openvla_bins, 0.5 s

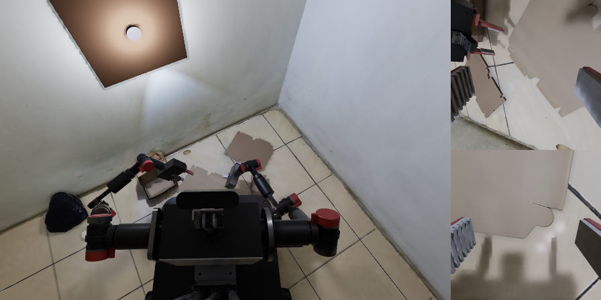R 17 198 1508, -28 36 89, 33 -83 44, 69. L -221 149 1352, 62 37 70, -77 48 43, 70. Camera 1490, 0 -48 -88

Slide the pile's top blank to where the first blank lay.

145 117 115 128 128 128 254 128 128 128 128 128 128 255
